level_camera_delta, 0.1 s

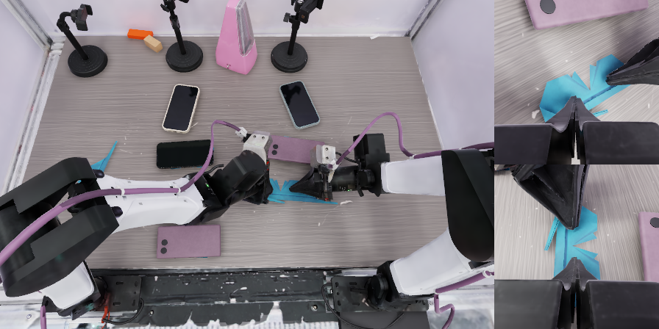R 127 687 223, -95 32 4, 7 8 99, 0. L 63 688 224, 57 67 47, 82 -43 -37, 0. Camera 709, 1 92 38, 100 -1 0

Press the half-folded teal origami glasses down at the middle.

R497484513509499502500 L500507506499500502500
